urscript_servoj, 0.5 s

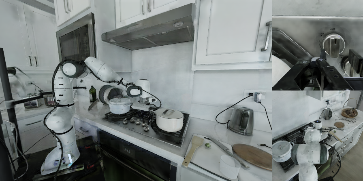R joints -18 6 -5 -119 2 129 -49, 537 -230 75, 6 -1 -100, -40 92 -4, 40. Camera 61 -819 459, 54 83 -16, 84 -55 -1
servoj([-0.3191, 0.0963, -0.0944, -2.0718, 0.0412, 2.2453, -0.8609])
rq_move(138)

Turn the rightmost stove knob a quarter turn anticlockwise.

servoj([-0.3195, 0.1168, -0.0957, -2.0825, 0.0448, 2.2745, -0.8648])
rq_move(136)
